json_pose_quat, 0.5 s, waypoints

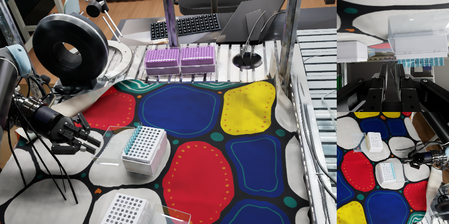R 583 124 81, -23 -89 -39, 96 -27 6, 20. Camera -1 -248 738, 72 20 -66, 14 -98 -13
{"arm": {"position": [0.583, 0.124, 0.081], "rotation": [0.351, 0.674, 0.490, -0.427], "gripper": 0.020}}

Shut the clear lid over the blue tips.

{"arm": {"position": [0.581, 0.121, 0.043], "rotation": [0.364, 0.634, 0.519, -0.444]}}
